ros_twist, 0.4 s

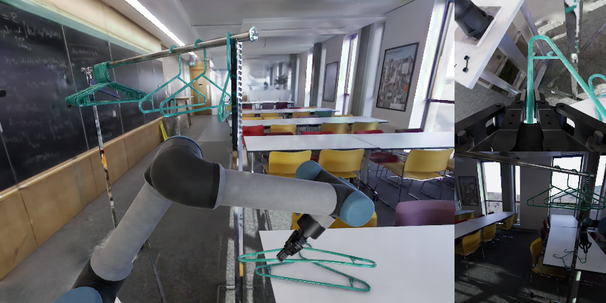R 536 -163 203, -57 34 -74, 77 53 -35, 9. Camera 37 -504 723, 61 74 -28, 77 -64 -3

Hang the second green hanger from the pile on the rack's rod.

twist: {linear: {x: -0.256, y: 0.095, z: 0.094}, angular: {x: -0.53, y: 0.15, z: -0.25}}
gripper: {position: 0.000}
